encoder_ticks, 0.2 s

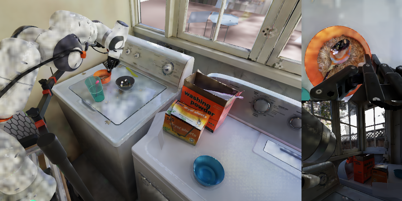R joints 29 48 11 -72 15 115 107, 545 508 80, -27 29 -92, 95 24 -21, 4. Camera 235 -459 685, 41 62 -67, 83 -56 0
2373,2589,2174,1232,2224,3361,3268,4

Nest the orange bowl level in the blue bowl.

2371,2555,2173,1241,2224,3306,3288,0
